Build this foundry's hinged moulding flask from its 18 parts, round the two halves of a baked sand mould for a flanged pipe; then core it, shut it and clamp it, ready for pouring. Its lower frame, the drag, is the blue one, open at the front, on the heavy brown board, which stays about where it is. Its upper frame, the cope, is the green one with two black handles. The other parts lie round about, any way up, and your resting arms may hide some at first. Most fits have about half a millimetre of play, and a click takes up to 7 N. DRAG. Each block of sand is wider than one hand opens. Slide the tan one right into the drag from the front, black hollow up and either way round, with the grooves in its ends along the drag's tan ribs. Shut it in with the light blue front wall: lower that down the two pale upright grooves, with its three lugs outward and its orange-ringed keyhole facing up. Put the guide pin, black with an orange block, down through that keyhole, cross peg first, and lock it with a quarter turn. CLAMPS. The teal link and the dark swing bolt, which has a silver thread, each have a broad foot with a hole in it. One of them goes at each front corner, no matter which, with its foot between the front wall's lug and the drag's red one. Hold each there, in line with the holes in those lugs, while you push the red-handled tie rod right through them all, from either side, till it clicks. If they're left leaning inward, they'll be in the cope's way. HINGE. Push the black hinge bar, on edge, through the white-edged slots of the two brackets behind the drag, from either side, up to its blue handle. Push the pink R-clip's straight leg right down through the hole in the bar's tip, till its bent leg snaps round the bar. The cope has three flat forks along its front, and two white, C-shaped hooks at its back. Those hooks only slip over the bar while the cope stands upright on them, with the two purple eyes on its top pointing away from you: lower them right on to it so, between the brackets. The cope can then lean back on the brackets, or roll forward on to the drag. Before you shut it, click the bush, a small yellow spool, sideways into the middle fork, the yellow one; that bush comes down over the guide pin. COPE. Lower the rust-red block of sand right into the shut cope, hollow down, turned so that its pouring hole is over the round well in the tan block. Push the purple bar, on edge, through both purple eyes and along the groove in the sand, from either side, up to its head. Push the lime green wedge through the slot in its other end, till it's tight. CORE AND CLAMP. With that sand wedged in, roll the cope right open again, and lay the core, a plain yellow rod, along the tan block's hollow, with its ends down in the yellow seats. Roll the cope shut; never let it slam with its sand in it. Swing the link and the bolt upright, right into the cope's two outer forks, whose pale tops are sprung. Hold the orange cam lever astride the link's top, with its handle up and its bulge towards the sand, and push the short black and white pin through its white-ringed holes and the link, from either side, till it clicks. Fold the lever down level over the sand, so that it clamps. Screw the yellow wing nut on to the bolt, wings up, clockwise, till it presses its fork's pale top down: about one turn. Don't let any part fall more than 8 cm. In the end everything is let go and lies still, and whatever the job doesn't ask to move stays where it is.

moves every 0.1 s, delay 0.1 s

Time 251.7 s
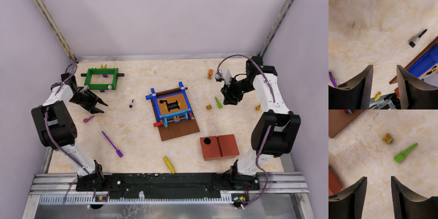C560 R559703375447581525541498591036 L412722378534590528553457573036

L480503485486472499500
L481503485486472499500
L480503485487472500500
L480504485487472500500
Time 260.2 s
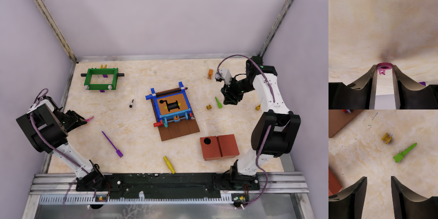C560 R559703375448581526541498591036 L383736364521597511436505577023

L495479509505499501490
L495479510505500501490
L495480509505500501490
L497485508504500501490
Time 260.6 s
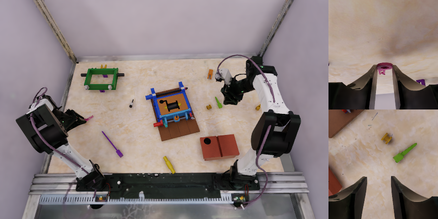C560 R559703375448581526541498591036 L382733365520597512436504577023

L501493503
L502499500
L502502500
L501502501
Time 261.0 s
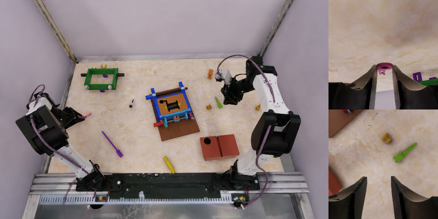C560 R559703375448581526541498591036 L381730366519597514436501577023

L501502501
L500502501
L500502500
L500502500
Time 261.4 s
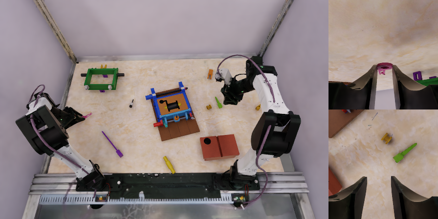C560 R559703375448581526541498591036 L382730366519597515436501577023

L500503500
L500503500
L500502500
R488507506505498504500 L504499507503505501490
R476514512510496508500 L509495514506511502490
R472516513511495509500 L509494516506512502490
R466514516515495512500 L511491522509516503490
R464508523520495513500 L511489525510518504490
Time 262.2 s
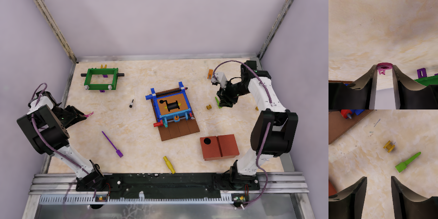C560 R554709376444579526538497592036 L384729368520597516441499581023

R468504522519496512500 L509492521509516504490
R466502524521495513500 L511492522509517504490
R464500528523494514500 L513492522510519504490
R468500524521495513500 L510493521509517504490
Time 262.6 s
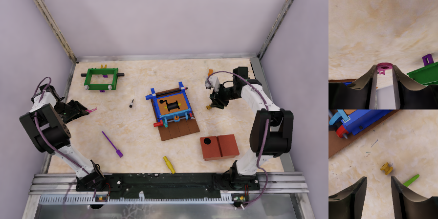C560 R545716380436570532535489593036 L388726374520596520454491588023

R465501524521494514500 L512492523511518504490
R464502527522494515500 L513492523511519505490
R468503523519494514500 L511493521510517504490
R478501517514496510500 L514491524512519505490
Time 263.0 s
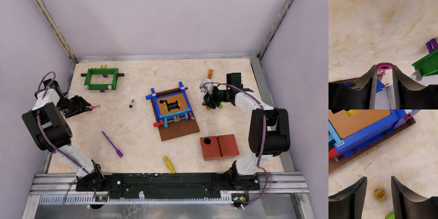C560 R536720385428557539532478592036 L393723379521595524469483593023

R488494512510497507500 L516490526513521505490
R494489509508498505500 L520489528514523506490
R496492504505498504500 L523488531516525506490
R497495501503499503500 L524489530516525507490
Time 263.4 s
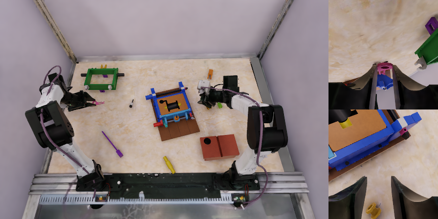C560 R532720388424550542532472591036 L400719386522593530490471595023

R497496500503499503500 L524489530517525507490
R498498499502499502500 L523489529517525507490
R499499498 L524488529518525507490
R500498499 L525488529518525507490
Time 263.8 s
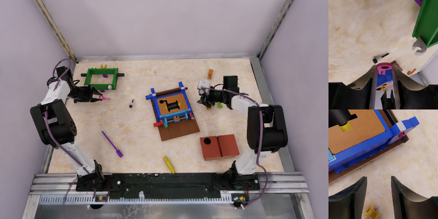C560 R531720388423547542532472591036 L408716392526590536513460591023

L526489529518525506490
L528489529519525506490
L528489528519525506490
L529489526520525507490
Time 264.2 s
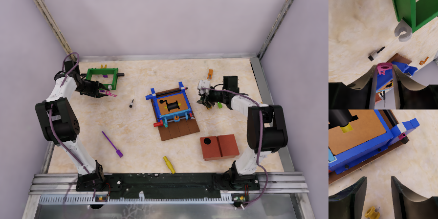C560 R531720388422547542531472591036 L418714397530586541535450579023

L530488527520525507490
L531488527521525507490
L531488527521525506490
L532489526522524506490
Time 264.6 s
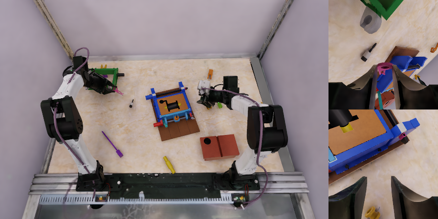C560 R531720388422547542531472591036 L426712401535582544552443564023

L533488525522524506490
L534488524523524506490
L535487525523525505490
L536487524524524505490
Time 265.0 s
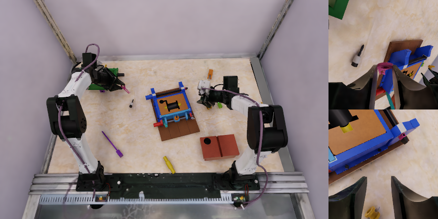C560 R531719388422547542531471591036 L437710405542578547566438543023

L536487524524524505490
L538487521524524505490
L539486521525524504490
L539487520525524504490
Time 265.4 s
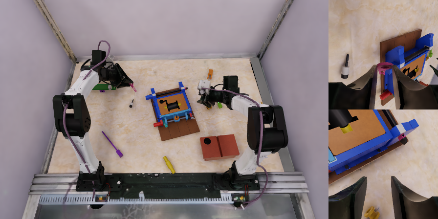C560 R531719388422547542531471590036 L448709407549572549575437517023

L539487519526523504490
L540487519526523503490
L541486518527523503490
L543485517527523502490
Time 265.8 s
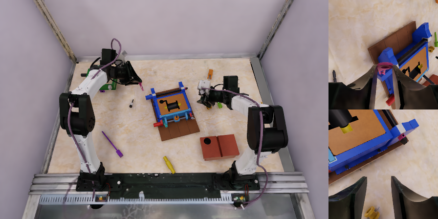C560 R531719388422547542531471590036 L459708409557566549578439491023

L543485516528523502490
L544485514528522502490
L545485514528522501490
L545484512528522501490
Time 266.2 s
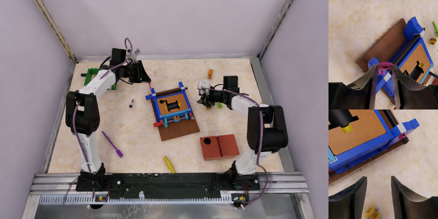C560 R531719388422547542531471591036 L472707409565559547575445465023

L546484511529522500490
L546484509529522500490
L547484508530521499490
L547484506530521498490
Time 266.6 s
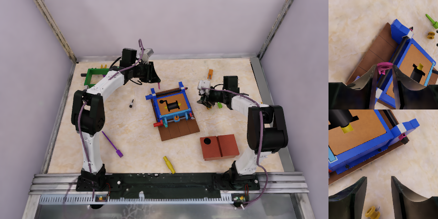C560 R531719388422547542531471591036 L486706408574551542565456438023

L548483505530521498490
L548483503530521497490
L548483502530520497490
L548484499530520496490
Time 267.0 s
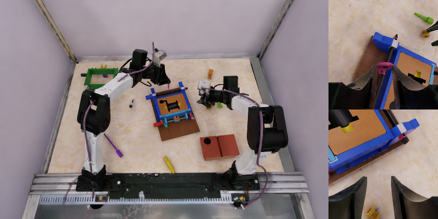C560 R531719388422547542531471591036 L497706406581545537553468422023

L545483498529519496490
L535483501525515495490
L530483503523512495490
L525484504521510495490
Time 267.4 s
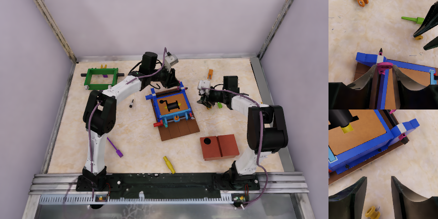C560 R531719388422547542531471591036 L509705403587538530539483409023

L524486503520509495490
L522488504518509495490
L521489502516508495490
L516490503513506496490
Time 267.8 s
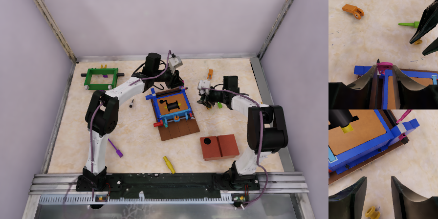C560 R531719388422547542531471591036 L514705402590533528532493406023

L511492505511504496490
L508494506510503496490
L507498506509503496490
L507502505508503497490
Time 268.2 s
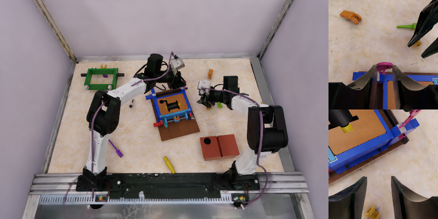C560 R531719388422547542531471591036 L516704402591531527529497404023

L506505504506502497490
L505504503506502498490
L505502503505502498490
L505502502505502498490
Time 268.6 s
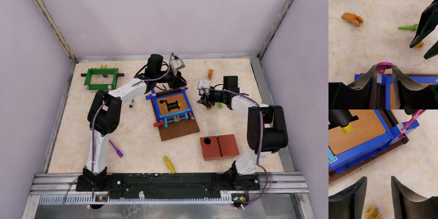C560 R531719388422547542531471591036 L517705402591530527529498404023

L504502502505502498490
L504502502505502498490
L504501502505502498490
L504502501504502498490
L503502500503501499490
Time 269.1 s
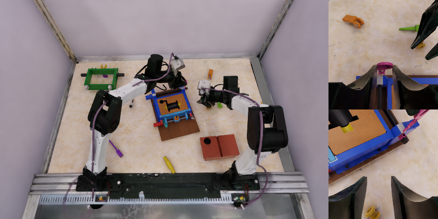C560 R531719388422547542531471591036 L517705403592528527528501404023

L502502499
hold
hold
L499499501
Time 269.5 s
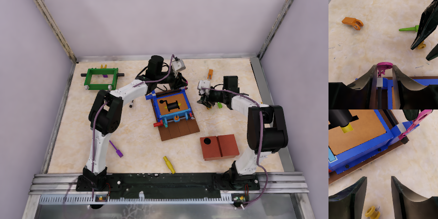C560 R531719388422547542531471591036 L518706403593527526527503404023

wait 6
L497501501
L496504502
L496506502
L497507501
L497507501
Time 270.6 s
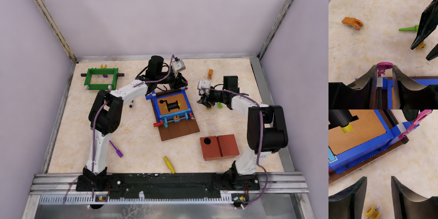C560 R531719388422547542531471591036 L518706402593527526527502404023

L498506502
L498506502
L498505503
L498506503
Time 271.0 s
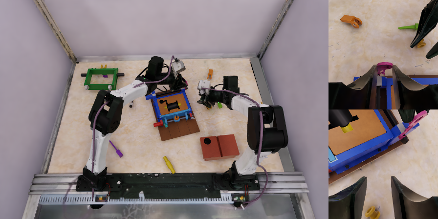C560 R531719388422547542531471591036 L518707402592528526527502404023

L498506503
L498507503
L498507503
L498507503
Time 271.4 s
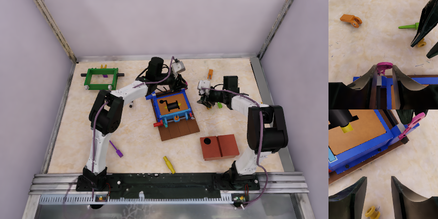C560 R531719388422547542531471591036 L518708402592528526527502404023

L498508503
L498507503
L498507503
L498507503
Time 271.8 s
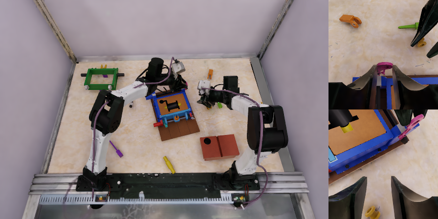C560 R531719388422547542531471591036 L518709402593527526526502404023

L497507503
L497506503
L497503504
L498499504
